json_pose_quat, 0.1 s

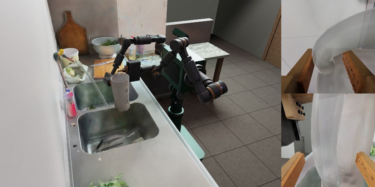R 497 26 508, -15 96 25, 99 15 0, 51. L 500 53 601, 97 21 12, 10 13 -99, 27. Camera 787 1241 1271, -28 -77 -57, -94 34 0
{"right": {"position": [0.497, 0.026, 0.508], "rotation": [0.598, -0.399, -0.466, -0.516], "gripper": 0.051}, "left": {"position": [0.500, 0.053, 0.601], "rotation": [0.607, -0.493, 0.441, -0.440], "gripper": 0.027}}

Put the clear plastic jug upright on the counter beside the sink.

{"right": {"position": [0.499, 0.019, 0.515], "rotation": [0.599, -0.398, -0.465, -0.516], "gripper": 0.052}, "left": {"rotation": [0.607, -0.493, 0.441, -0.441], "gripper": 0.000}}
